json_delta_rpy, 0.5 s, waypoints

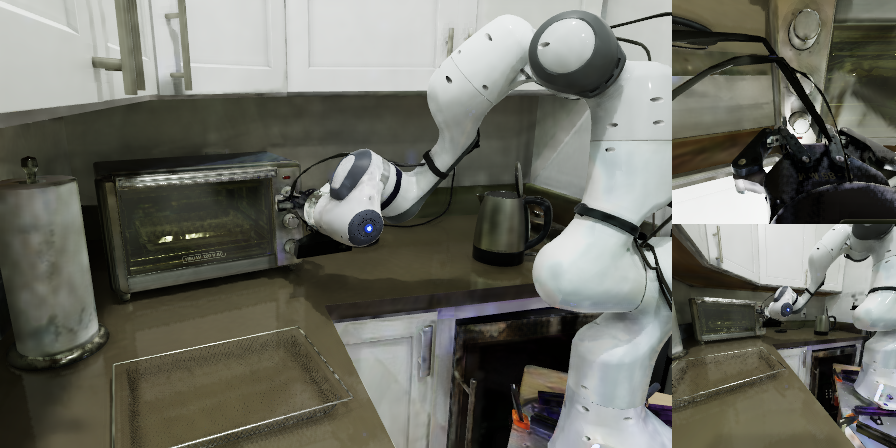R 679 -178 204, 81 -59 -4, 59 81 2, 43. Camera 86 787 457, 43 -86 -27, -90 -44 0

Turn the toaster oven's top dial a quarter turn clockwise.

{"arm": {"position": {"x": -24.3, "y": 17.5, "z": 3.2}, "rotation": {"roll": -0.8, "pitch": 0.2, "yaw": 0.2}, "grip": 0.51}}
